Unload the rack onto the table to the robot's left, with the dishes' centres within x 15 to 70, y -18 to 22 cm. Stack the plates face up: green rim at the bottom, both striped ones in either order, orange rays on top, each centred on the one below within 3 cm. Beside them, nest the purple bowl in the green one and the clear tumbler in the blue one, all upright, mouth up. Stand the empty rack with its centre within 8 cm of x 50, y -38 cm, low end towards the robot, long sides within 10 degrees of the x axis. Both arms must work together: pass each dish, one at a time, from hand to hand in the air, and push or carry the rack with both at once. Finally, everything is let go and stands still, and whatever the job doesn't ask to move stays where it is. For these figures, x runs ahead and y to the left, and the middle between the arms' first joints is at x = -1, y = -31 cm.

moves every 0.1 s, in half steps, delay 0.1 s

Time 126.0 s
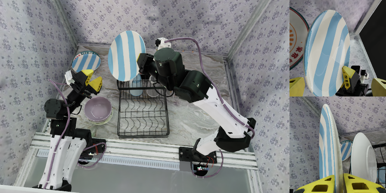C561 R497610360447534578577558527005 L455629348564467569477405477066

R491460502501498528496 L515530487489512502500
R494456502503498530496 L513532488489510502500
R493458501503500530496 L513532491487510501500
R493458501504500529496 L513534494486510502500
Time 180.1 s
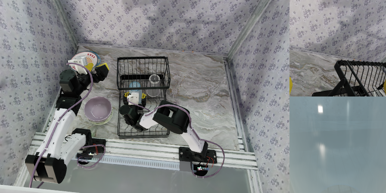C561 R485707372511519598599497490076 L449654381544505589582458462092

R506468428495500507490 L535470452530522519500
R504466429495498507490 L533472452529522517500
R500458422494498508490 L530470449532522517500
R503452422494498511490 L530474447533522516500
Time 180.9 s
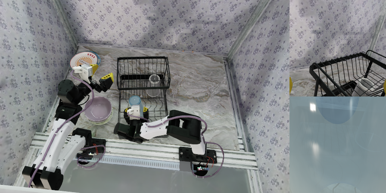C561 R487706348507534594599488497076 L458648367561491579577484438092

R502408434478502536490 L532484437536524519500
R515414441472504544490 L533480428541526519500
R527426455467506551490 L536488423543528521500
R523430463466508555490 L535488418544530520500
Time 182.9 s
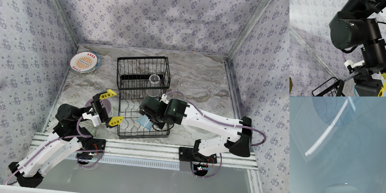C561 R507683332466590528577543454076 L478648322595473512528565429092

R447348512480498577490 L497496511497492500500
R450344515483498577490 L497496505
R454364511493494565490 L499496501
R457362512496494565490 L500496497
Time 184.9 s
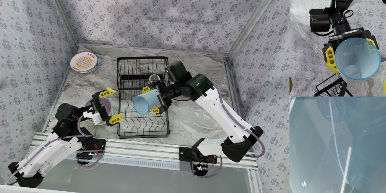C561 R505659337422562495542546422076 L478648324595473518531564430092

R475420520528494529490
R476428521527496527490
R479442521526496523490
R482458519522498518490
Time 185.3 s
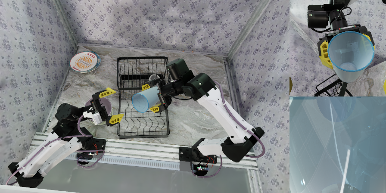C561 R504654338419558496540551423076 L478648324595473518531564430092

R486466515518498514490
R489472512516498512490
R494478508512498508490
R497484505510500505490
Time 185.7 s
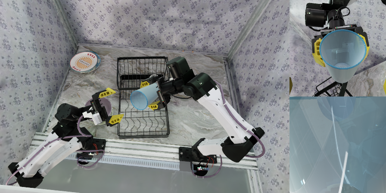C561 R502650340416554498538556427076 L478647324595473517531564430092

R501490501505500503490
R503496500
hold
R500504500
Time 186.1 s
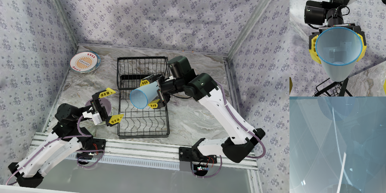C561 R502648340414552500536560429076 L478647324595473517531564430092

R500506500
R500506500
R500506500
R500506500
R500506500
R500506500
R500506500
R500506500 L521498505502502496500
R500506500 L543494510500506492500
R500506500 L568492522502506487500
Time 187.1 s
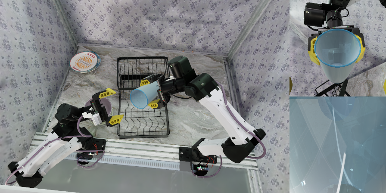C561 R502648340414551500536560429076 L480646322595471512529565429092

R500506500 L576500540502498487500
R500506500 L559502539504492486500
R500506500 L542494529505490488500
R500506500 L530486522506490486500
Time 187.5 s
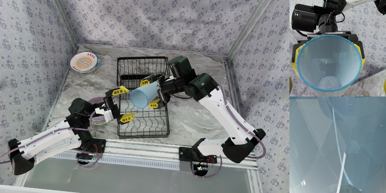C561 R502648340414551500536560429076 L492646325595469508527563427092

R500506500 L530486519505490490500
R500506500 L526490520505490493500
R500506500 L522488518503490495500
R500504500 L519488515504492496500
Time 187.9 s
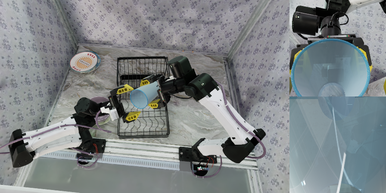C561 R502648340414552500536560429076 L496645326594466509530563428092

R500504500 L519488512503492497500
R500504500 L519490512503494497500
R500504500 L518492514501492499500
L519494515501492499500
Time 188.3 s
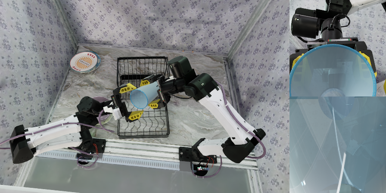C561 R502648340414552500537560429076 L498643327593465509530563428092

L512494513501492499500
L506496513501492499500
L503498513501492499500
L503500513501494499500
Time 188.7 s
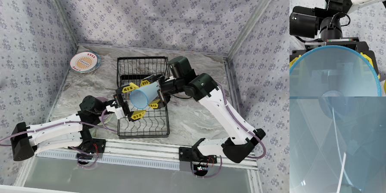C561 R502648340414552500537560429076 L500643327594466509530563428092

L502500511501494499500
L502500511501494499500
L501500510501494499500
L502500509
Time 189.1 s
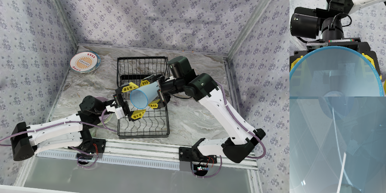C561 R502648340414552500536560429076 L500642328593465510532563429092

L500500506
hold
hold
hold
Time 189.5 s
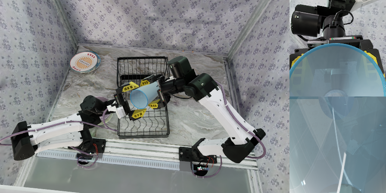C561 R502648340414552500536560429076 L501643328593465511532563429092

hold
L500502500500500500476
L500502500500500500476
L501502499499502501487
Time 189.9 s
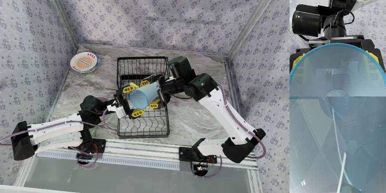C561 R502648340415552500537560429076 L501643329593465512533563430082

L501504499499502501487
L501502499500502500487
L502502496
L502502496
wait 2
R499500501500500500515
R499500501500500500515
R499500501500500500511
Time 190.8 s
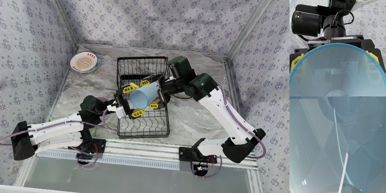C561 R502648340415552500537560429089 L501643329593466512532563429082

L496498498
L496498498
L496496498
R514492501 L497498497
R530482500 L497496497
R551468497 L496496498
R564454488 L497498500
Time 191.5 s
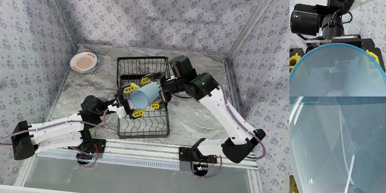C561 R505647342415552503534560428090 L501643329593465512532563429082

R561454478500492500500 L492502497508500506490
R554462471497490500500 L491508492515500514490
R533484468493488498500 L480510496527496524490
R519498470493488498500 L477512504535492533490
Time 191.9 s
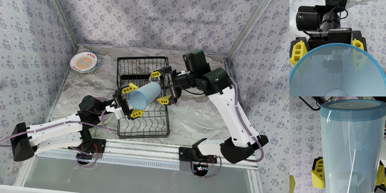C561 R514640343414551506533562429090 L499642327594466509531567433082

R507502472493488498500 L469498528535482539490
R506498476494492500500 L461484543532478539490
R504496480496492501500 L471490537522482531490
R505494482496494501500 L476496543511482528490
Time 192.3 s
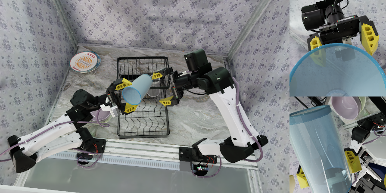C561 R514641341415553503535560429090 L491637334595475517530581449082

R504494486497494503500 L480502553500480524490
R502496490 L469486568496474520490
R500500494 L477484552498480515490
R495516486497496497500 L478486554492480512490
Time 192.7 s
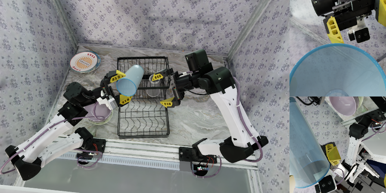C561 R514640339414552500537560429090 L485634343594481528531583454082

R492534475496492493500 L478490562488478511490
R488548468495488491500 L470486575485474508490
R487570461495486486500 L465482582483472505490
R488576457499484484500 L466484576480474499490
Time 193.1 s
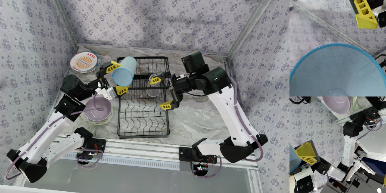C561 R512647336417555492543554428090 L481632353590484541535582455082

R488580457505484482500 L464484574479474497490
R494556476511490488500 L476490551482482498490
R495560486516492485500 L473488554482482498490
R496570493521494484500 L467492559480478496490
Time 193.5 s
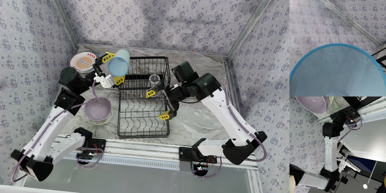C561 R510657330423561483553548430090 L476631363585487551541578453082

R494588487521490479500 L458490573478472493490
R496566496518494484500 L468490555483478493490
R498566507525496483500 L465494557482478492490
R498574513529496482500 L458496564481476490490
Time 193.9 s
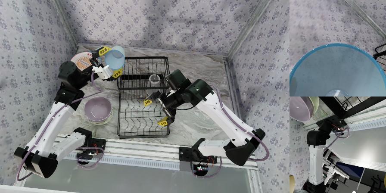C561 R509668327430568480562545435090 L471631371579489560548573451082

R500592508530494476500 L449494575478470490490
R501594516536494474500 L442498579477468486490
R501586526540496475500 L442500573477470486490
R501576531540496478500 L445504568477472486490
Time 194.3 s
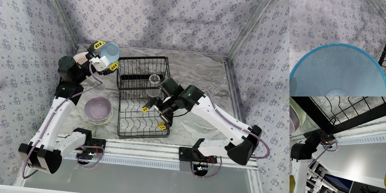C561 R508680325439577482570542442090 L465632381571491570557566451082

R501554531532500485500 L463498549485480489490
R501544531529500488500 L468498539488482489490
R500542530526500487500 L468498534489484491490
R501544526525500486500 L467498535491482492490
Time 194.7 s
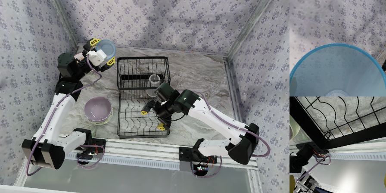C561 R508686327445583490575543450090 L459634387563494577565558451082

R503542524522502486500 L470498535491484492490
R502540523521502487500 L476496530492486494490
R503536521519502488500 L476494527493488495490
R502536520518502490500 L477492526496488496490
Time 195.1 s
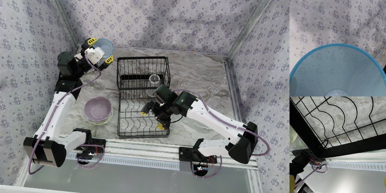C561 R508689329449586494577543453090 L456637391559497580569554451082

R502534520516502491500 L476490524496488496490
R503536519515502490500 L479492524496488496490
R502530517513502491500 L482490522497490497490
R502526514512502492500 L485488516499492499490
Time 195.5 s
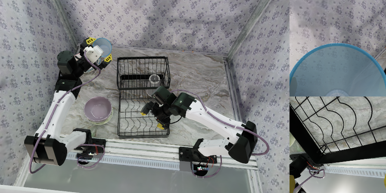C561 R508691330451587497578543455090 L454638393557498582571551452082

R502522511512502492500 L486484515501492499490
R502520511510502494500 L489482512501492499490
R502520509510502494500 L489482512501494499490
R504520510509502495500 L491482511501494499490
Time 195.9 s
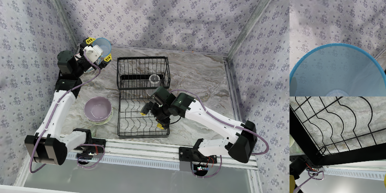C561 R508692330452588498579543456090 L453637393556498583572551453082

R502516509507502496500 L492486509
R501508510506502498500 L494496505
R498502507 L496502504
L497504503
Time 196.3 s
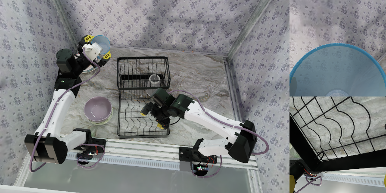C561 R509694331453588501579542456090 L453635394555496584573551455082

hold
hold
hold
hold
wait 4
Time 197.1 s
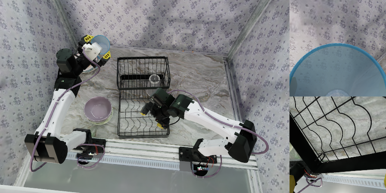C561 R508694332453588502579543457090 L452636395554497584573550455082

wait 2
R501520507509498492500 L482516516492492494490
R503538519519498486500 L462530536485484489490
R504544526525498483500 L457538541481482488490
R504542537532498482500 L452550545478480485490
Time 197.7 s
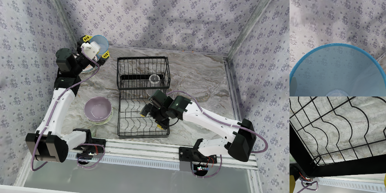C561 R509698331458590504582540459090 L449638397550499586577547456082

R500536548538498482500 L452556540476480482490
R500528548538498485500 L457554533478482482490
R501526552539498484500 L459570529476480482490
R501522555542498484500 L462584526473480481490
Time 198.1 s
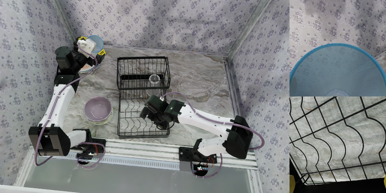C561 R509705335467593517587536468090 L441645404540506591585534460082

R498518552538500485500 L465590523471482483490
R500516554541500485500 L466604519468482483490
R501510555541500485500 L468610512467484484490
R501508552541500485500 L473612505467486484490
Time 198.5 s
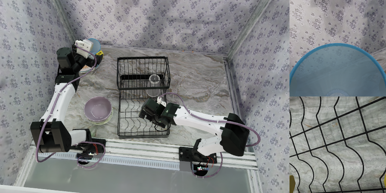C561 R509708340474592529590534474090 L436653407533513593590524464082

R500504554541502485500 L477616499467486484490
R498502552541502485500 L484622491465488485490
R500500554542502484500 L487628485465488485490
R500494543533502489500 L491600487472492490490
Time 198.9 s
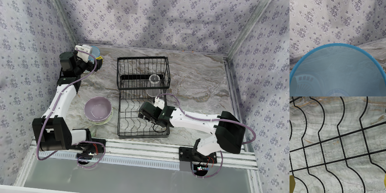C561 R508710345481588544594530482090 L432668407528526592594511468082

R502490541533502489500 L492600485474492491490
R500488543536504489500 L495602483476494492490
R500492545539504487500 L497618479474494491490
R504492537530504489500 L498598483481494493490
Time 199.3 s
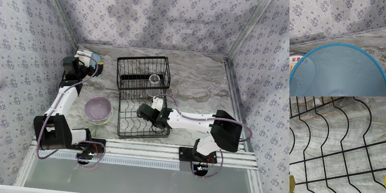C561 R507710348484583554595527485090 L431679405526534590596504471082

R505486544538504485500 L499586487488496495490
R501480550545506484500 L500578492495498497490
R500480554554506479500 L503562495
R501478555557508476500 L502544496
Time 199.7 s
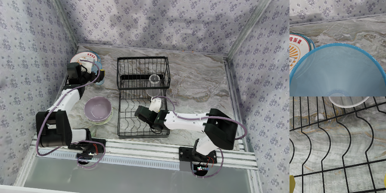C561 R506711353491573567597521490090 L431694402525543587596499473082

R500466554561512478500 L503518497
R500458551561514478500 L503506497506500500490
R500452545561516478500 L503512495
R503450543561518478500 L503514495
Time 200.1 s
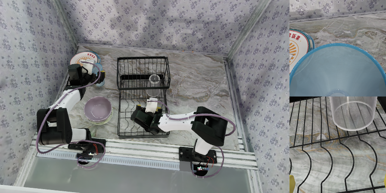C561 R504710357500555583599511492090 L431694403524542588596499474082

R505452539558520478500 L505514493
R505452533558524478500 L504508496
R507458532546522483500 L503502497
R510464529535518491500
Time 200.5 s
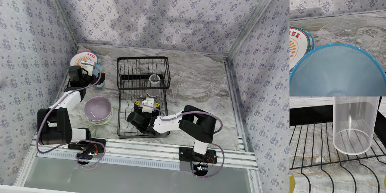C561 R503707361511534593599501488090 L431696402524542588597499474082

R513466526524514497500
R515474526518512500500
R517482528514512498500
R518488529513512497500
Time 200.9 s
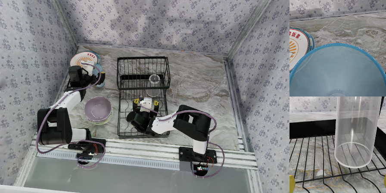C561 R502704363512527596599501487090 L431696402524541588597499474082

R517490525510512496500
R517490517509510498500
R516490512507510499500
R516492509506510500500
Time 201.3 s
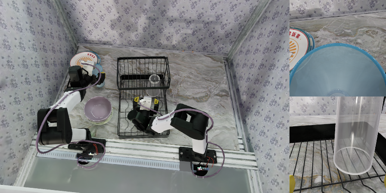C561 R502704365513524596599500486090 L431696402524541588597499474082

R518494508504510499500
R519496510504510499500
R515496508503508500500
R510498505503506500500
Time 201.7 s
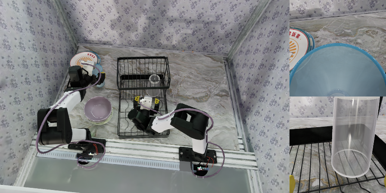C561 R503703366516522596599500483090 L431696402524541588597499474082

hold
hold
hold
hold
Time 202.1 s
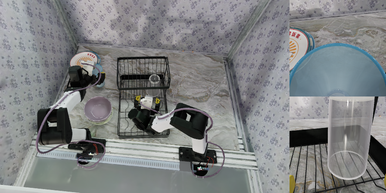C561 R504703366518521596598499482090 L431696402524541588597499474082

hold
R506502522501504501500 L500524500
R513506542503508500500 L500546500
R521508559504512499500 L500554500
R517506568507514499500 L500550508
